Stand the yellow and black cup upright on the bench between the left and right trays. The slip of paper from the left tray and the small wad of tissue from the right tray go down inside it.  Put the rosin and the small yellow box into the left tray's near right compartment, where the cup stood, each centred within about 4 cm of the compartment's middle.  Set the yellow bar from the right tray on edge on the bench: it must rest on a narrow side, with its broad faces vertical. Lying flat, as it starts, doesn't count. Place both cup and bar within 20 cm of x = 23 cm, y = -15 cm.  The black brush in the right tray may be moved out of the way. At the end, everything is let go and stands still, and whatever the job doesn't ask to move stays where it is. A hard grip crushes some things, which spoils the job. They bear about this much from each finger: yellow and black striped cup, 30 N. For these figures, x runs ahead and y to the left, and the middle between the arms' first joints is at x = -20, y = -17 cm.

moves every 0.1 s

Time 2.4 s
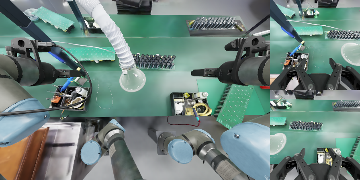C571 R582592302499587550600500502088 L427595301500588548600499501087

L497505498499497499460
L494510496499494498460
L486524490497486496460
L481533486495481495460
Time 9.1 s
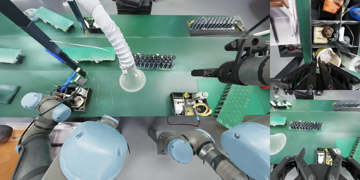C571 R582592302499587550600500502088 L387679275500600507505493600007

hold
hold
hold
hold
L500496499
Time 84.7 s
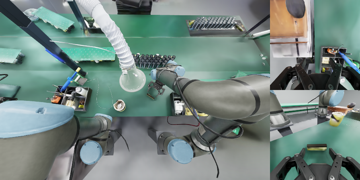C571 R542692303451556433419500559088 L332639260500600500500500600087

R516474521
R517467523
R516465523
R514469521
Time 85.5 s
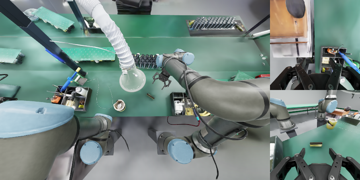C571 R550676314451556433419500559088 L332639260500600500500500600087

hold
hold
hold
hold
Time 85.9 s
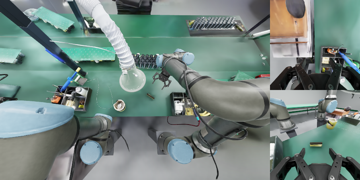C571 R550675314451556433419500559088 L332639260500600500500500600087

hold
hold
hold
hold
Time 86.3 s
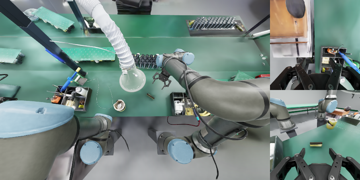C571 R550675314452556433419500559088 L332639260500600500500500600087

hold
hold
hold
hold
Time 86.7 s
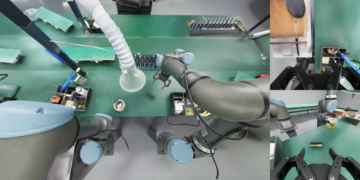C571 R550675314452556433419500558088 L332639260500600500500500600087

done
